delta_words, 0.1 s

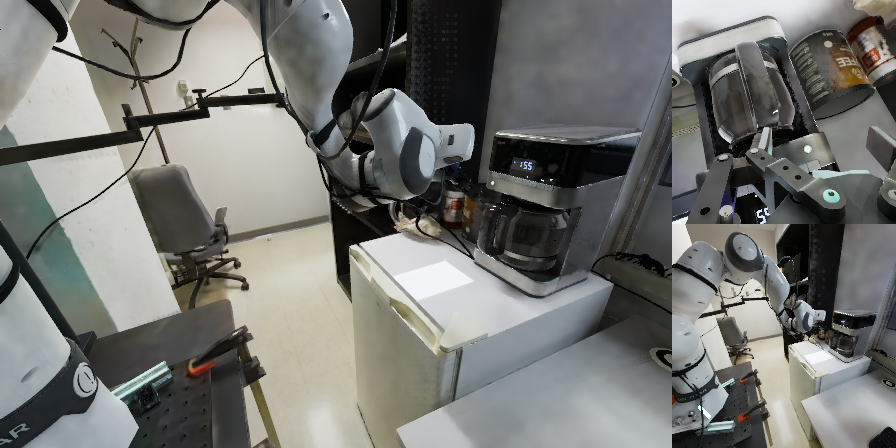R 296 219 635, 68 60 42, -29 -31 91, 88. Camera 463, -3 42 91, 100 7 0

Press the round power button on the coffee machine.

R right 4 up 5 away 1 tipaway 1 tipright 1
